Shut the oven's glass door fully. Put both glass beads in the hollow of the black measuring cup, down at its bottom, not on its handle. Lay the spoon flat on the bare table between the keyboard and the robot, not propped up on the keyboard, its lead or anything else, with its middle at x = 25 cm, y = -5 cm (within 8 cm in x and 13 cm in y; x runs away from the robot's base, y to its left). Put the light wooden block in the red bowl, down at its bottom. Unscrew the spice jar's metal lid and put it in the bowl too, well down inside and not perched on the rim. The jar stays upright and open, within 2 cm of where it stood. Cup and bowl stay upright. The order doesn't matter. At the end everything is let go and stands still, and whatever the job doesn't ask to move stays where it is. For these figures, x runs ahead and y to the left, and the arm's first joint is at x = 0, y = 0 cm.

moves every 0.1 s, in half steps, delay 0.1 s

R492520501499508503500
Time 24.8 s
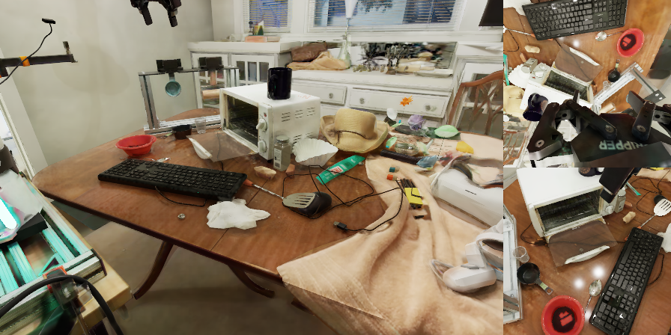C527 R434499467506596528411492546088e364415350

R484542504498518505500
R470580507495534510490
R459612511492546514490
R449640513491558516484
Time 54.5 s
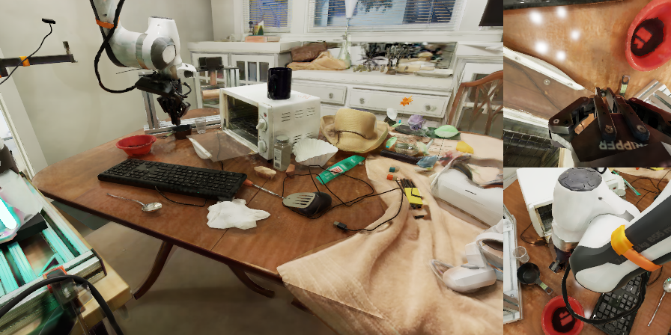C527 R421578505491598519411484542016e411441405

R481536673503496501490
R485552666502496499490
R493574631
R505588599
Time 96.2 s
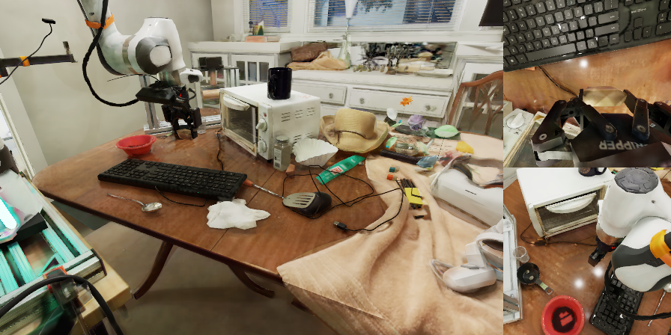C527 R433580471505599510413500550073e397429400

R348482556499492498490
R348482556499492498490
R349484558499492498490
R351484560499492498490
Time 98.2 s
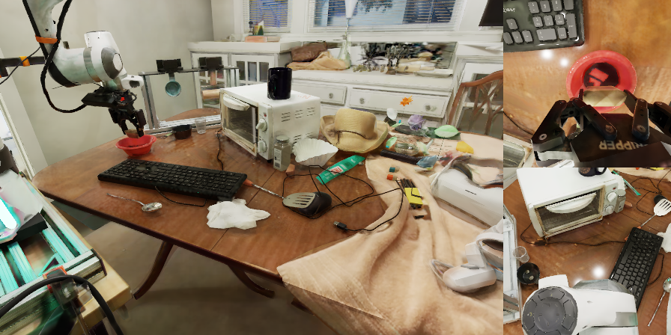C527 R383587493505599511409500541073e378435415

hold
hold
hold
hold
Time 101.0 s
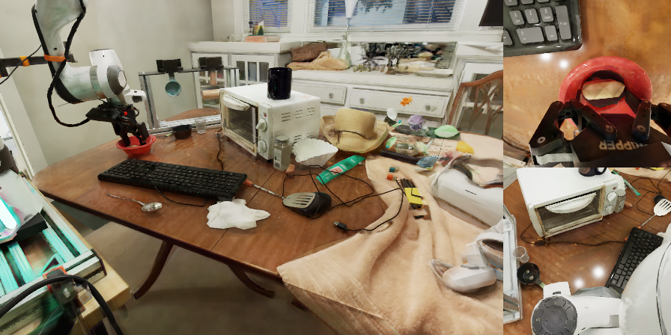C527 R382600493505599510409500542081e377443423

R499496492
R500494494
R500494494
R500494494
R500494494
R500494494
R500494494
R500496496
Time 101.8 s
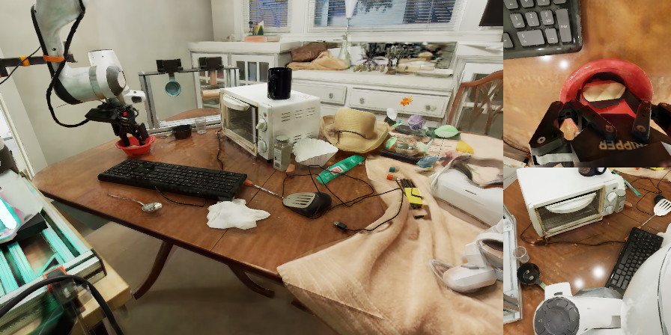C527 R382600493505599510409500542081e377443423

R501496497
R502496499
hold
hold
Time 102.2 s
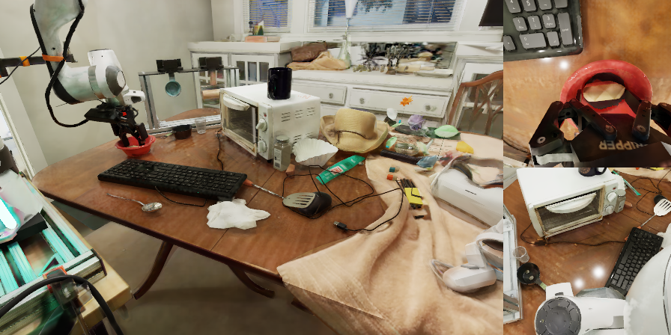C527 R382600492505599510409500542081e377443422

hold
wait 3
R499478498
R499454496
R498412490
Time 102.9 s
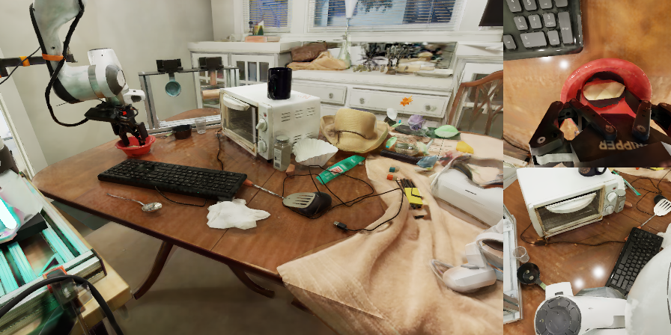C527 R382598493505599511409500542081e377440420

R499376481
R531360469500492500500
R566354459503488501500
R615392449503482501500
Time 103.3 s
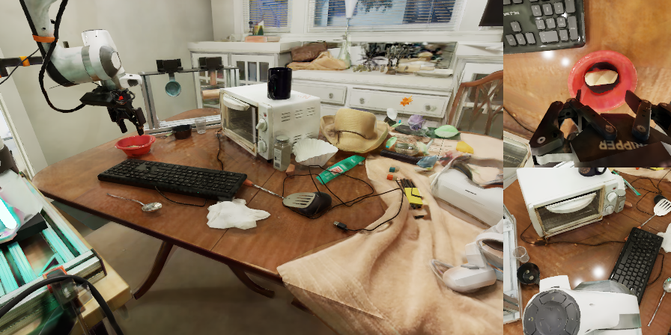C527 R386581492506599512408501540081e379432410

R649430442504478500500
R665464445504476500500
R665484451505474502500
R660490460510472503500
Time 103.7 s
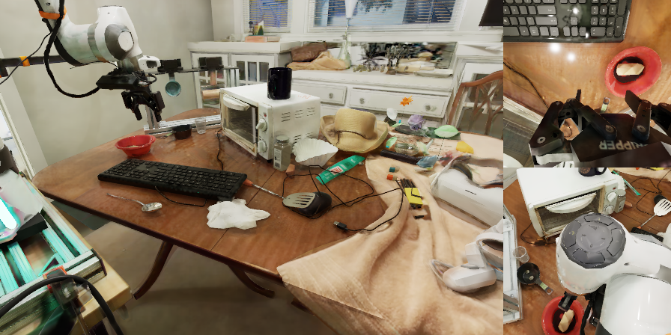C527 R411571483506599514405501531081e386425398

R657490463511472502500
R656488459513472500500
R656488455513472500500
R655486451513474500500
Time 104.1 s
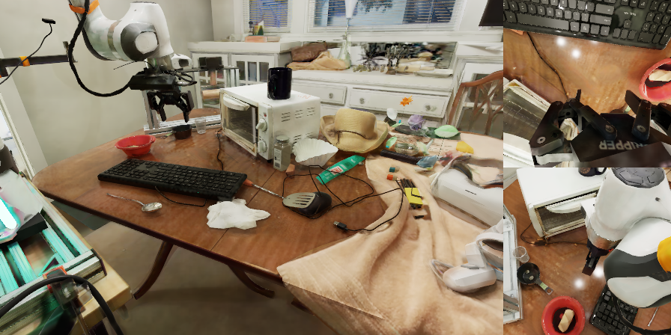C527 R436570474503598518402500518081e395424392

R656484448515474501500
R654486445515474501500
R651488442514474503500
R650490438514476503500
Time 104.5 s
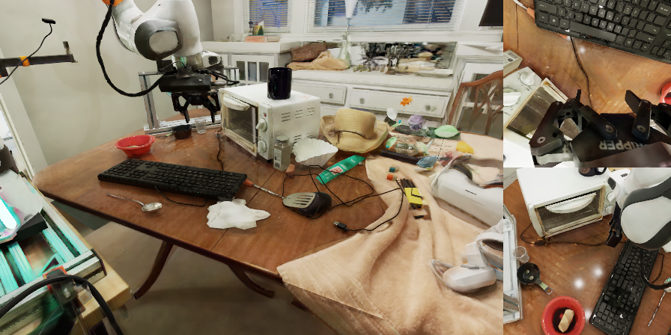C527 R459567461503597523400501507081e403425385

R649492436517476504500
R648494434517476504500
R650494433518476504500
R660500453518478504500
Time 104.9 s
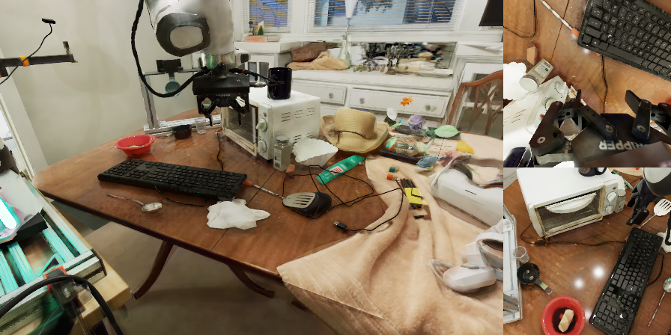C527 R480565445499596526400501496081e411426378

R669506471518480504500
R672520519518484504500
R672536555516486503500
R647546580511490502500
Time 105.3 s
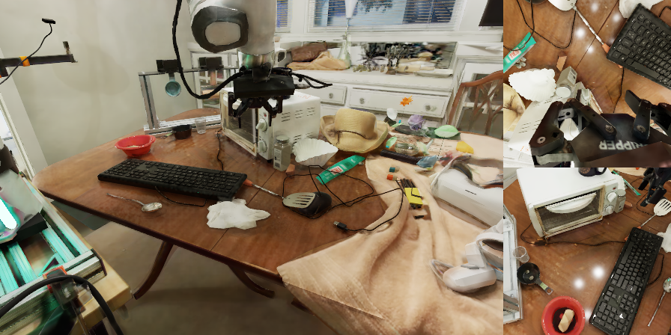C527 R502564440497595531401500488081e421433374

R625552590510494503500
R586546570507496502500
R557534549
R538522527
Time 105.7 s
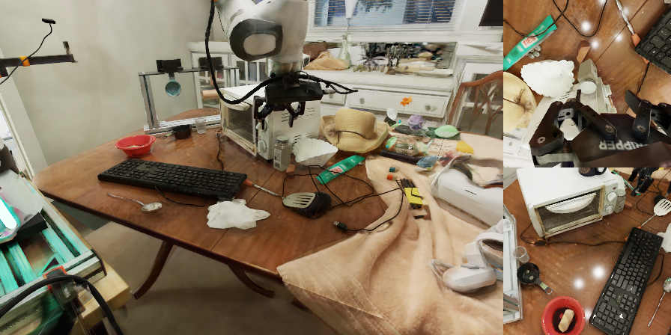C527 R514569450495594534401501485081e431442376

R528512513
R526506507
R522506507
R515506505
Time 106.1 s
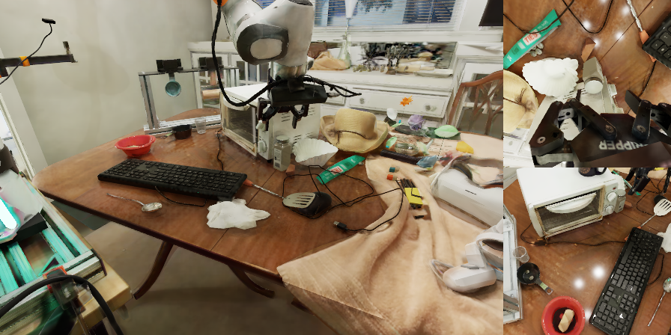C527 R517570451495594534401500485081e434445377

R506506504
R501504504
hold
hold
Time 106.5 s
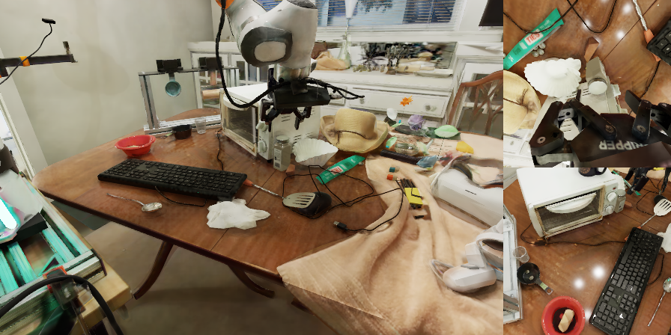C527 R518571451495594535401500485081e435447377

R497496499
R499496496
R499498496
R499498496
R497496497
R497496497
R497496497
R497496497
R497496497
R497496497
R497498497
R497498497
R495500498
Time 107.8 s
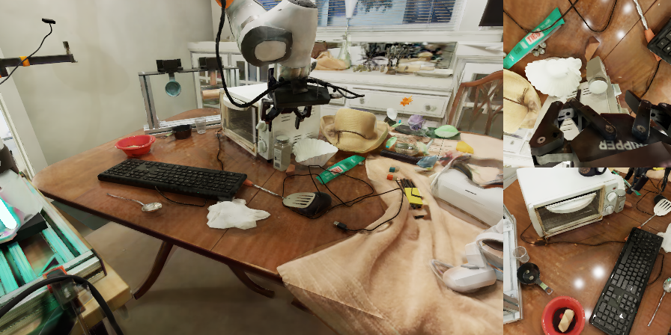C527 R518570452495594535401500485081e435447377

R495500498
R497500497
hold
hold
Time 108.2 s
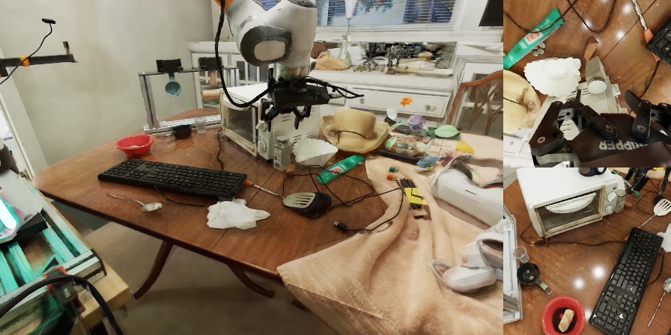C527 R517570451495594535401500485081e435447377

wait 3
R502522512500500500495
R506544521501500502495
R508556527
R513564534
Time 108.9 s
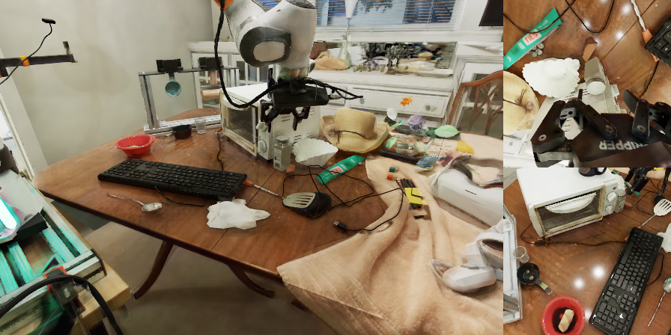C527 R516572451494594534401499485076e435448378

R520558535
R525550533
R526538531
R527530526
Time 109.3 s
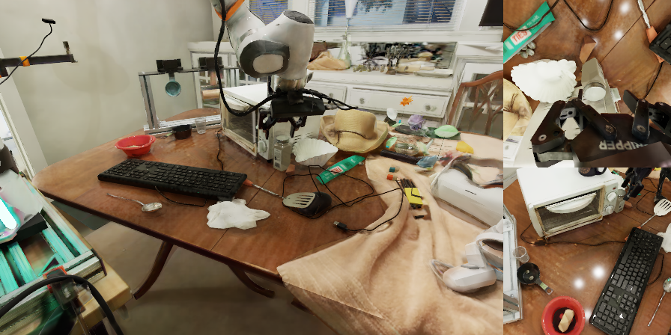C527 R515578454493594534401498485076e437451379

R525524523
R524520519
R521518516
R516516513
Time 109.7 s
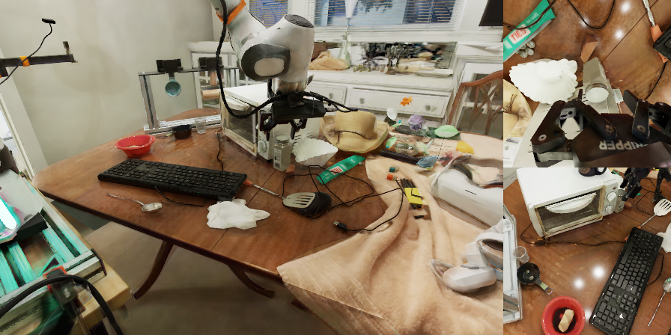C527 R516579454493594534401498485076e438452380

R516516513
R513516512
R512514510
R512512510
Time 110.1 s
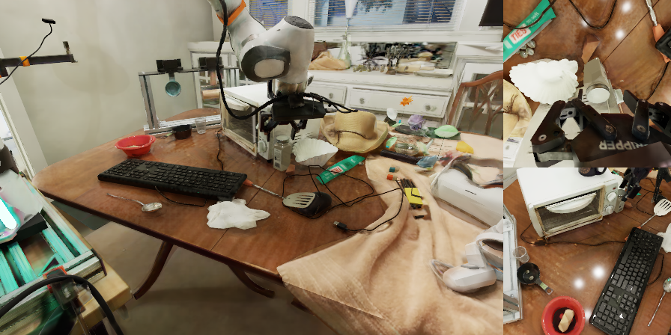C527 R516580455494594535401499485076e438453380

R512510508
R508506505
R505504502
hold
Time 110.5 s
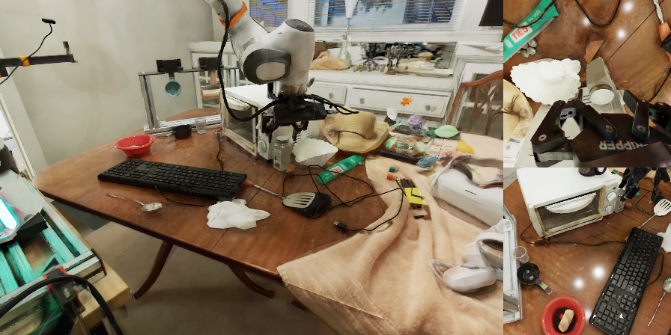C527 R518582456494594535401499485076e439455381

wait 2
R497498499
R497498499
R497498499
R497498499
R497498499
R497498499
R497498499
R497498499
R497498499
R497498499
R497498499
R497498499
R497498499
R497498499
R497498499
R497498499500500500460
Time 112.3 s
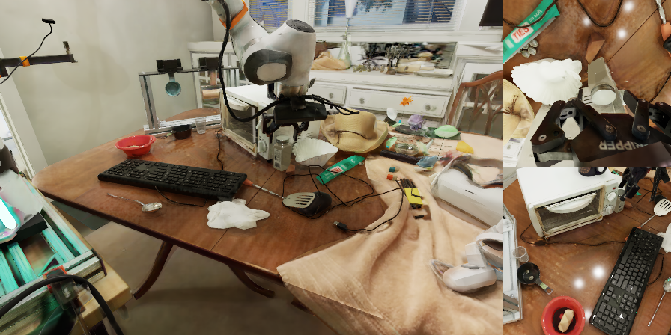C527 R518582456494593535401499485076e439455381

R497498499500500500460
R497498499500500500460
R497498499500500500460
R497498499500500500460
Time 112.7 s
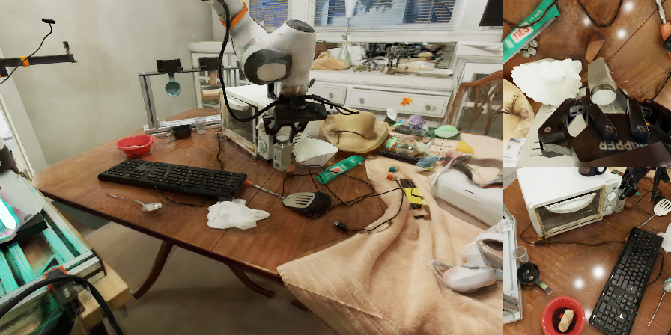C527 R518582456494593535401500485045e439455381

R496498500500500500460
R497498499500500500460
R497498499500500500460
hold
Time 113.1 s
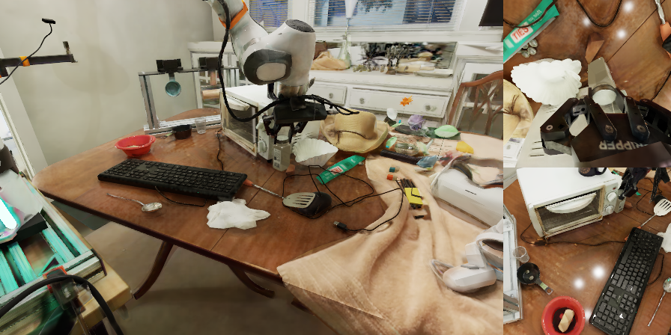C527 R518582456494594535401499485045e439455381

hold
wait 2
R499504498
R497508497
R496508495500490500490
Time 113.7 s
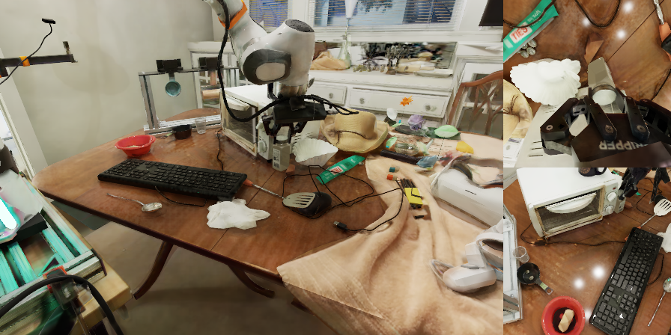C527 R518582456494594535401500485045e439454381

R493508494500478500490
R494508496500460500490
R494508496501446502490
R497510497501436504490
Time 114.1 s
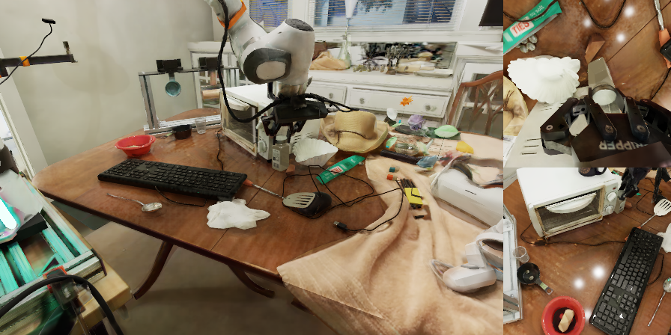C527 R516582455491594532404500472045e439455381

R507508502504430505490
R514510508506428504490
R517512511508428504490
R519514512508430504490
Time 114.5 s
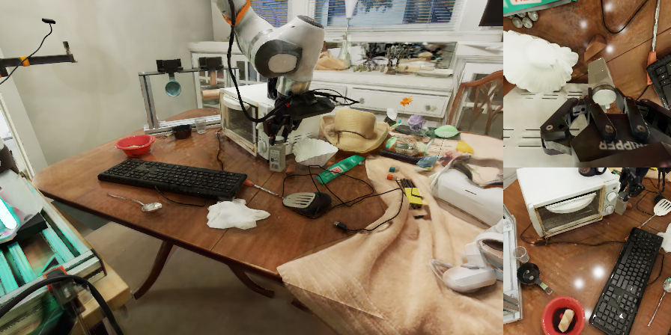C527 R514581453480595525420499441045e441458380

R519516512508432505490
R519516512507440506490
R519516512506448504490
R520514514506466504490
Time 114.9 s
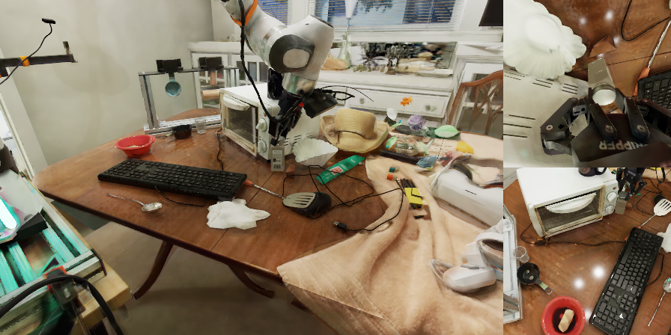C527 R514581453472594518441498419045e443463381

R519510516506480504490
R519506516506488504490
R520504514506492504490
R517506511506494504519
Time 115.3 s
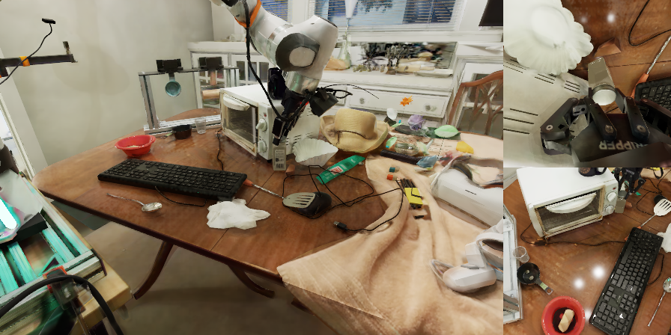C527 R516580454471594517447499415045e444466383

R514508510506494504519
R510512509504494505520
R507512508504494505512
R507516506504496505500
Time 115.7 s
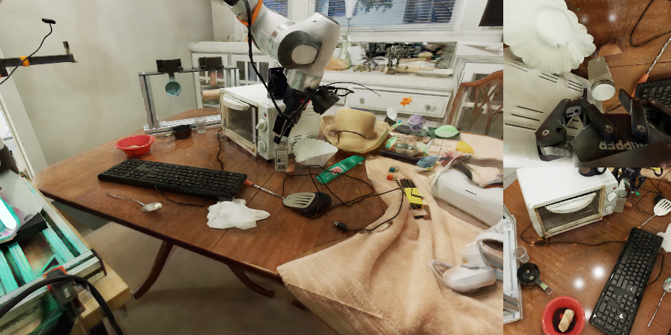C527 R517579455471594517447499415064e445467383

R507518506504496505500
R510516505
R513510506
R512500504
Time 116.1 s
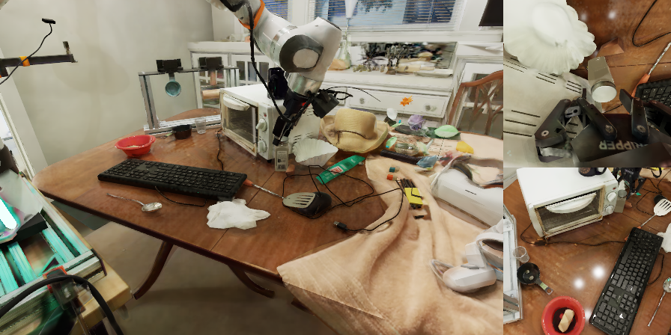C527 R516582455469593517449498414064e445470383

R510494503
R505490502
R500492500
R497496499499510498500
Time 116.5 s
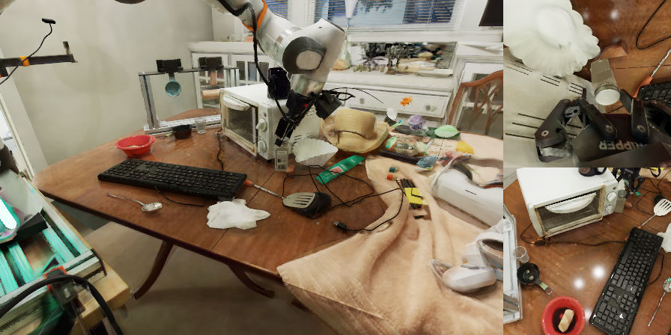C527 R518582456469593518449500414064e446472383

R497500497499522498500
R497500497499538498500
R494498496500552500500
R488496492500562500500
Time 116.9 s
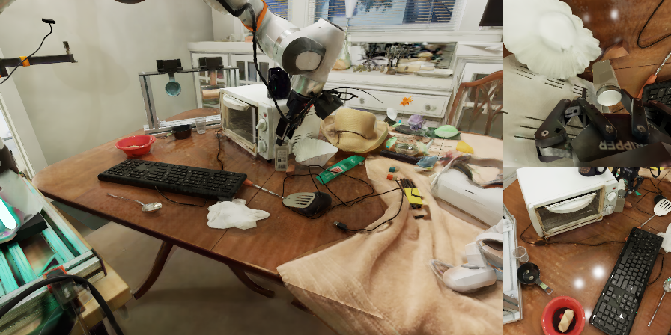C527 R519583458472593522439500421064e446471383

R486492486498568501500
R482490481498574501500
R481488477496576501500
R479488473496578500500
